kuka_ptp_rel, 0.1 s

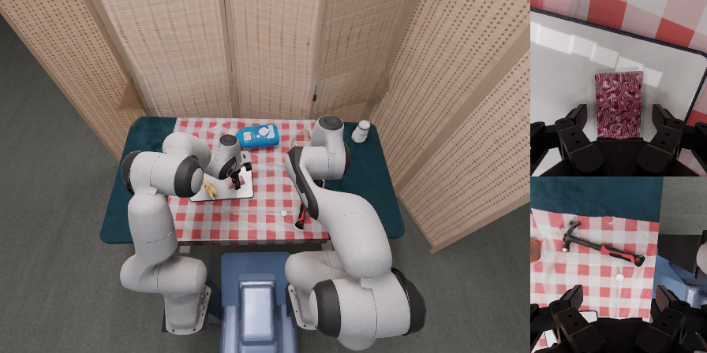R joints 0 -40 0 -152 0 113 44, 338 -251 312, 1 0 -100, -100 -2 -1, 85. L joints -5 26 -13 -129 14 154 -1, 505 71 24, 0 0 -100, -96 -29 0, 75. Camera -198 -43 1251, 51 -2 -86, -3 -100 1

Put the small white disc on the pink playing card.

R: PTP_REL {A1 0.20, A2 0.21, A3 0.25, A4 -0.72, A5 0.17, A6 0.92, A7 0.32}
L: PTP_REL {A1 0.25, A2 -0.76, A3 -0.33, A4 -0.13, A5 -0.35, A6 -0.61, A7 0.25}
